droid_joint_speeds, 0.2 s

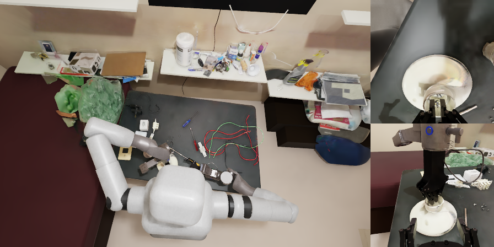R joints -8 67 -53 -120 23 -20 15, 194 -15 100, 22 95 -21, 97 -23 0, 70. L joints -104 27 129 -126 44 -41 -42, 215 96 62, -1 0 -100, 85 53 -1, 8. Camera 25 -13 1238, 36 1 -93, 6 -100 2

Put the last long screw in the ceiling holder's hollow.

[0.00, 0.00, 0.00, 0.00, 0.00, 0.00, 0.00, 0.00, 0.07, 0.05, -0.07, 0.01, 0.01, -0.06, -0.06, 1.00]
